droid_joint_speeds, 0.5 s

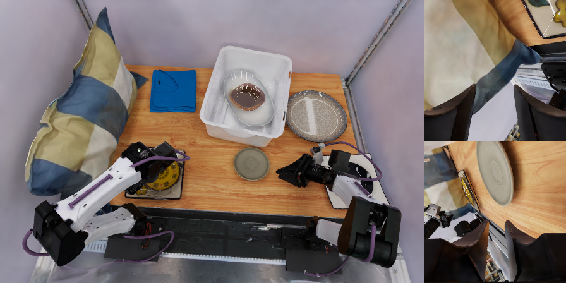R joints -13 72 22 -13 -57 33, 217 -205 76, 44 75 -50, -27 -42 -87, 25. L joints -37 61 50 -89 -40 -1, 124 349 169, 27 59 -76, -55 -56 -63, 50. Camera -142 33 959, 47 2 -88, 6 -100 1

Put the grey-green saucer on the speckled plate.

[0.02, 0.14, -0.08, 0.25, 0.00, 0.03, 0.70, 0.00, 0.00, 0.00, 0.00, 0.00, 0.00, 0.42]
